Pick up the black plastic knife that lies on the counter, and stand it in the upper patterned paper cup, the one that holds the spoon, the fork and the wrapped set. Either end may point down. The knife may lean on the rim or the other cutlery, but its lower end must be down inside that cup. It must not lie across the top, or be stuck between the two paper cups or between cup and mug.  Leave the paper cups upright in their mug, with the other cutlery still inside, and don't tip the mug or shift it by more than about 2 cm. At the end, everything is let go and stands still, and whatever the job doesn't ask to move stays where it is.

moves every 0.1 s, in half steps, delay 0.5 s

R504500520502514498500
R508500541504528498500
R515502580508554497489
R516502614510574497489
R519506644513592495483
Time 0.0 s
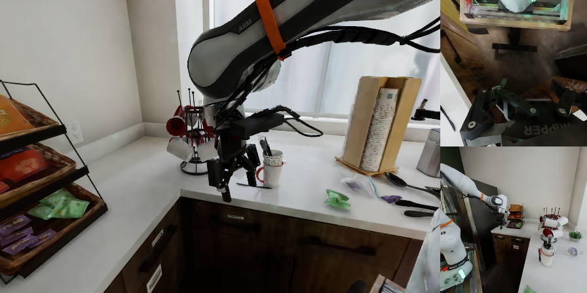C521 R514572357521596481429502430088e584469293

R519508662513602493492
R518514672513608493485
R516520676513610491492
R514524676513610491485
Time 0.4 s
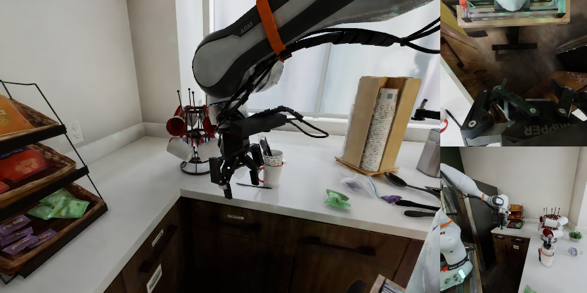C521 R517572364518596480416504446077e583469295

R510528674513610493492
R508534670513610493485
R509536668513612495492
R507542661513612495490
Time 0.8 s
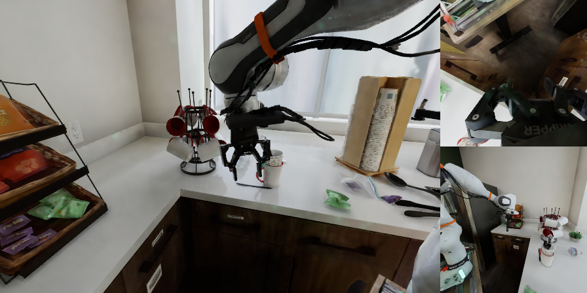C521 R521574384511597480401509488064e578469303

R507544657512612497500
R508550651512612497500
R507554645512612497500
R504556629512606497500
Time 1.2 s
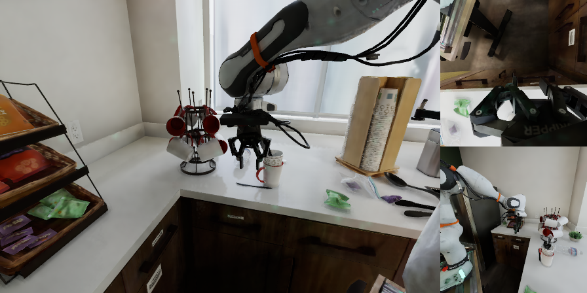C521 R526578409505599485410511543047e573472316

R501556615512600497500
R498548590510582499500
R495540574508568499500
R491524551506548501500
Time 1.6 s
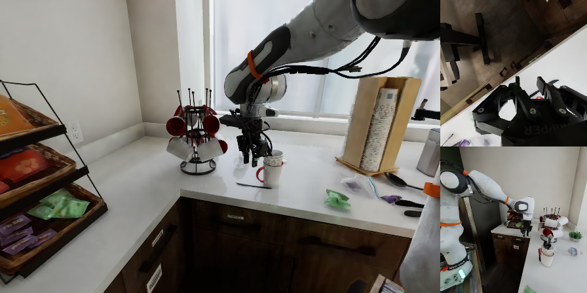C521 R530585430501600491447508585040e568477329

R489512537506534501500
R488502525504522502500
R488496517502514502500
R489494515502508502500
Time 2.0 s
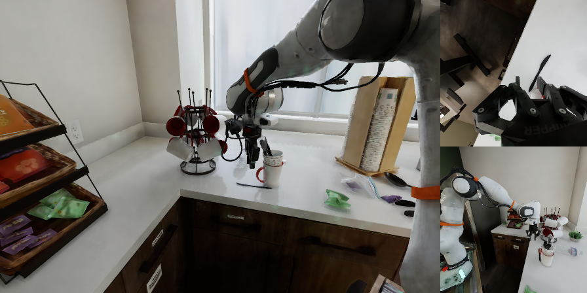C521 R532594445500600497492503600040e564483339

R489494513502506502500
R489496511
R491498511
R491498509
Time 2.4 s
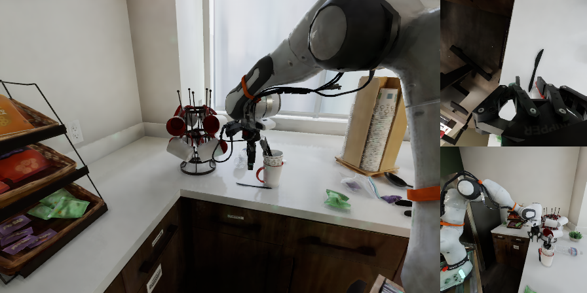C521 R533598449501600499508501600040e562485342

R495500508
R498500504
hold
hold
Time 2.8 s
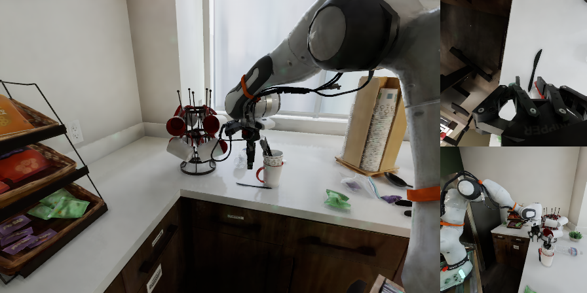C521 R532597450501600500510500600040e562486342

hold
hold
R497522508498504500495
R492546519498510500495
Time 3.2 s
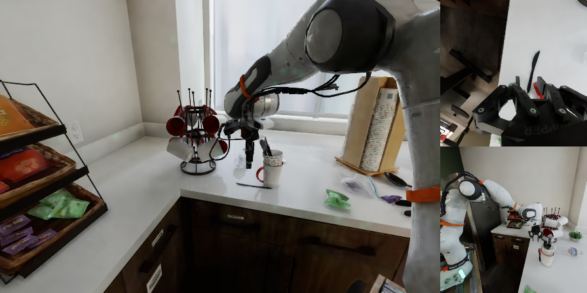C521 R531597451500600500511500599040e561486343

R486584541498518500500
R480612558500524500500
R482622567500528500500
R482622565500528498500
R487600553500524498500
R490580541502522500500
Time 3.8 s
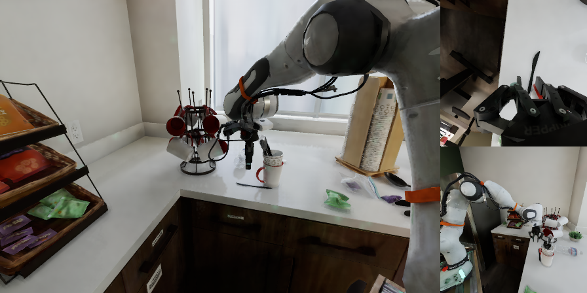C521 R531600452500600500514501599035e560488345

R495554530502514500500
R498536520502508502500
R499522514
R499516510
